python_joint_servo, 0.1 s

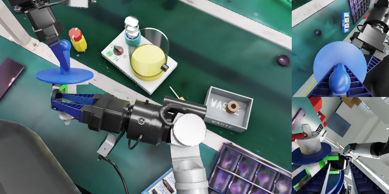R joints -43 -13 43 -84 -121 71 59, 167 194 295, -61 79 -1, -49 -36 79, 46. L joints 2 81 15 -109 128 92 79, 224 257 290, -13 -70 -70, -7 -69 72, 22. Camera 188 -68 869, 21 24 -95, 75 -66 0
right.servo_j([-0.745, -0.232, 0.757, -1.466, -2.108, 1.239, 1.021])
right.gripper.move(0.046)
left.servo_j([0.040, 1.412, 0.262, -1.904, 2.234, 1.604, 1.381])
left.gripper.move(0.022)

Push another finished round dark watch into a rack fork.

right.servo_j([-0.736, -0.268, 0.764, -1.547, -2.067, 1.186, 1.076])
right.gripper.move(0.045)
left.servo_j([0.040, 1.412, 0.262, -1.904, 2.235, 1.603, 1.381])
left.gripper.move(0.000)
